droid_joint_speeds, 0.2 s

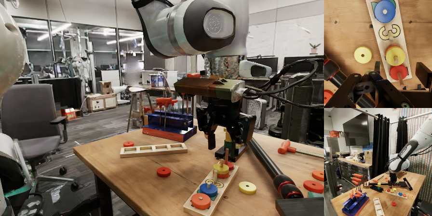R joints 32 0 -39 -146 1 147 -10, 457 -61 77, 1 -1 -100, -1 100 -1, 53. Camera 65 -308 277, 63 75 -21, 76 -65 -2

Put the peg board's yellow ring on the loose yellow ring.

[0.02, 0.20, 0.01, -0.01, 0.24, 0.16, -0.18, 0.34]
